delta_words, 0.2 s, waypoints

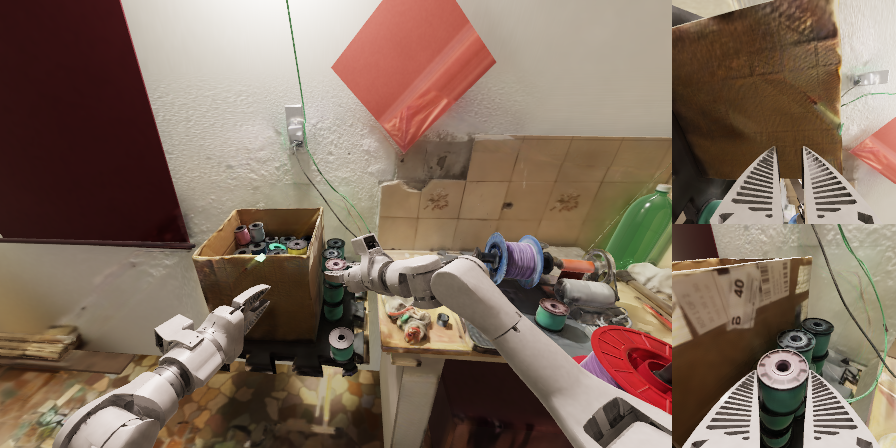R 4 475 640, -47 49 74, 85 0 53, 63. L -170 431 485, 31 18 93, 14 -98 14, 31. Base. Camera 613, 0 45 89, 100 0 0

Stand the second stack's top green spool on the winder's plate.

R right 1 away 1 tipaway 0 close 41 L tipaway 0 open 1 B500500500
